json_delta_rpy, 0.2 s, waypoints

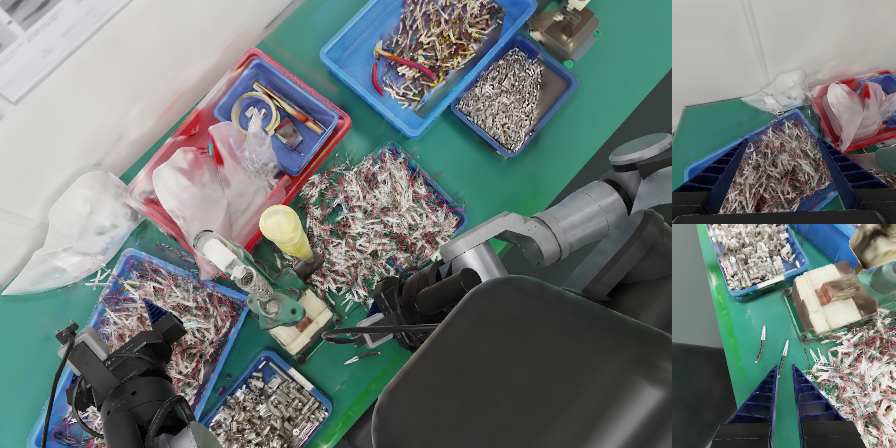R 152 -37 40, 18 54 -82, 94 -33 0, 22. L 431 220 216, 78 -12 -61, -17 -99 -2, 103. Camera 197 8 1007, 13 -14 -98, -74 -67 0

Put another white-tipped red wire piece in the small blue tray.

{"right": {"position": {"x": -1.8, "y": 5.7, "z": -2.1}, "rotation": {"roll": 0.0, "pitch": 0.2, "yaw": 0.0}}}
